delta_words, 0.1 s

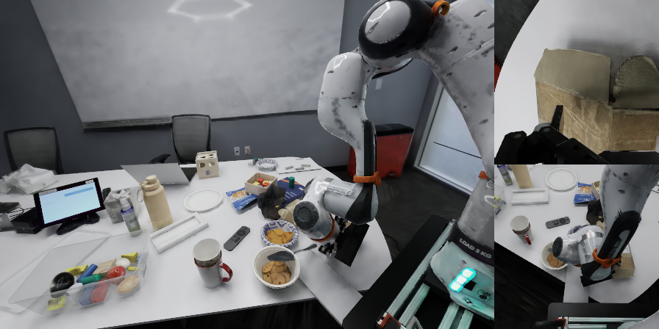R 299 587 559, 52 73 44, -56 68 -47, 88. Camera 626, -3 41 91, 100 7 0

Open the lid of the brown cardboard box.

R right 1 near 2 tipaway 0
